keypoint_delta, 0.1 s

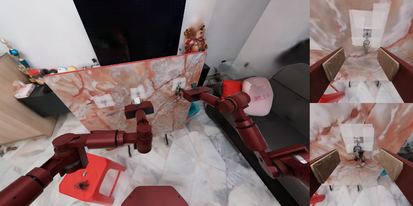R 213 456 516, -28 42 86, 95 -1 31, 64. L -107 488 427, -24 44 86, 96 -1 27, 54. Base. Camera 975, 0 76 65, 100 0 0

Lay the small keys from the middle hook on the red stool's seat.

R500500500504500501495500499 L500499502503500501494499498
